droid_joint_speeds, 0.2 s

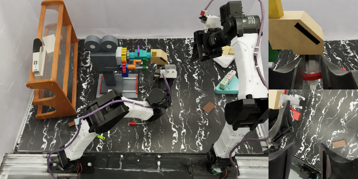R joints 2 104 124 -84 -23 -8, 360 -227 288, 40 41 -82, 34 -90 -28, 46. L joints -61 130 79 81 -58 27, 390 -93 203, 97 0 26, 1 -100 -3, 26. Camera -172 -4 921, 52 4 -85, 2 -100 -4

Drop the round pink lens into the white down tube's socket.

[0.00, 0.00, 0.00, 0.00, 0.00, 0.00, 0.47, 0.00, 0.00, 0.00, -0.01, -0.01, -0.03, 1.00]
